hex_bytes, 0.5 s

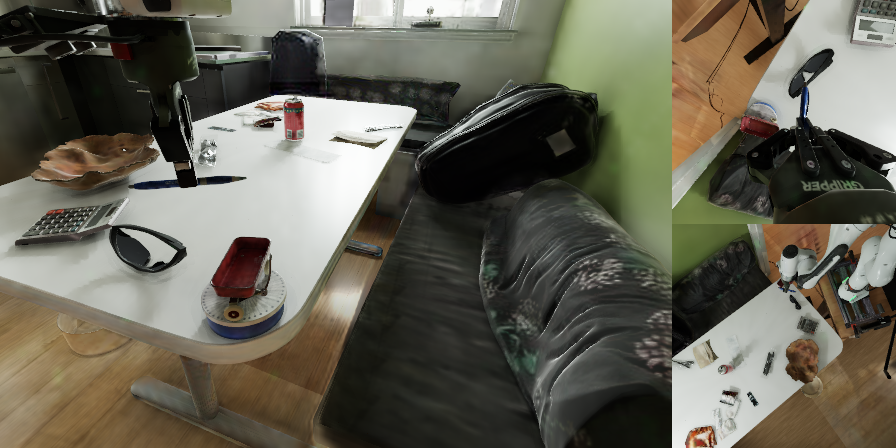R -185 168 390, 2 100 0, -29 1 96, 10. Camera 317, 2 51 86, 100 -3 0

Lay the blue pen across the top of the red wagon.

5ED54C8537FA7F3AE3FFF
